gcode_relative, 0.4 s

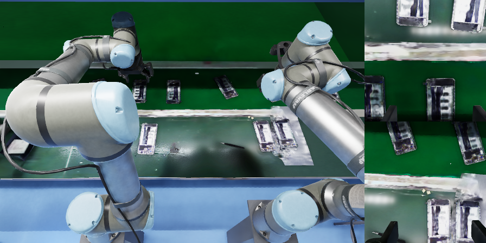R 446 -333 257, 23 0 -97, 7 -100 2, 87. L 570 223 171, 0 0 -100, 0 100 0, 88. Camera -138 32 928, 54 -1 -84, -1 -100 1

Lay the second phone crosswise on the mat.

T1 G91 G1 X-1.3 Y21.6 Z-115.5 A-0.2 B10.3 C3.0 S87.6
